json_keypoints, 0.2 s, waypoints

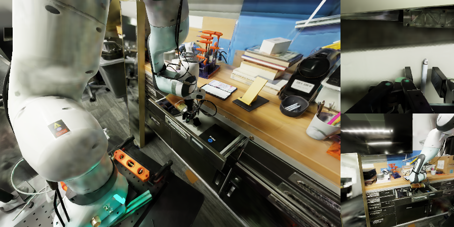R 510 15 -131, -2 1 -100, 32 95 0, 28. Camera -12 -297 429, 59 48 -65, 62 -79 -3
{"arm": {"points": [512.8, 14.7, -11.5, 502.7, -7.4, -131.4, 517.9, 38.1, -131.5]}}

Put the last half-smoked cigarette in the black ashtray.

{"arm": {"points": [520.7, 16.8, -24.5, 512.5, -5.5, -144.7, 528.9, 40.4, -144.4]}}
